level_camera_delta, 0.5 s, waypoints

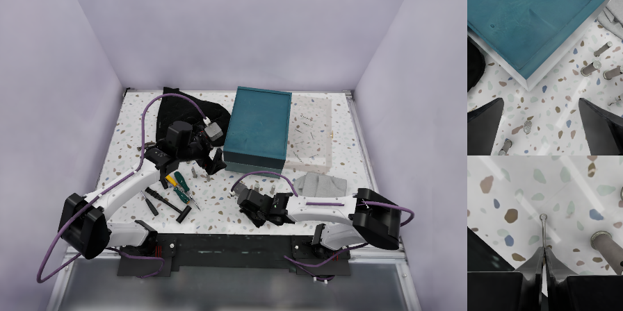R 59 951 287, -36 88 31, 65 0 76, 3. L -68 798 463, 75 51 43, 54 -10 -83, 86. Camera 979, -1 87 50, 100 1 0

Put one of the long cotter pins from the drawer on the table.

R500510502500500500497 L500500500
